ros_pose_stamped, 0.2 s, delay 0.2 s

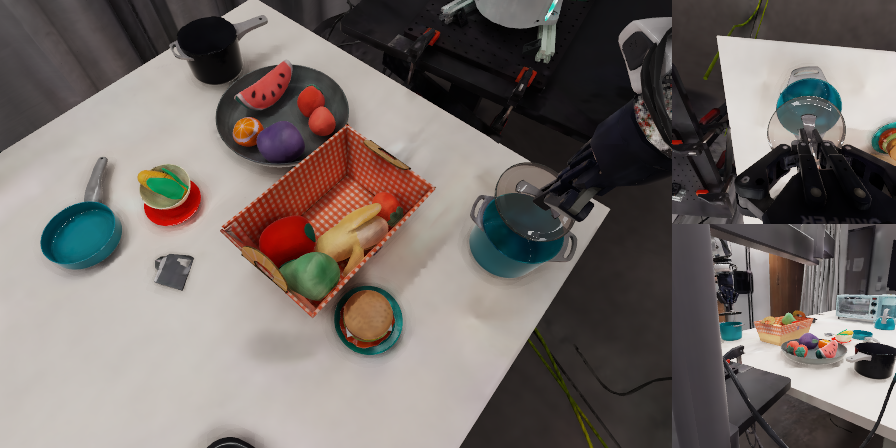R 463 206 153, -8 -17 -98, 100 -5 -7, 12. Camera 811 119 550, -37 -26 -89, -56 83 0
pose: {position: {x: 0.4632, y: 0.2057, z: 0.1533}, orientation: {x: 0.720, y: 0.687, z: -0.087, w: 0.035}}
gripper: {position: 0.0120}

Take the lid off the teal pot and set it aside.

pose: {position: {x: 0.4642, y: 0.2082, z: 0.1522}, orientation: {x: 0.715, y: 0.693, z: -0.088, w: 0.026}}
gripper: {position: 0.0000}
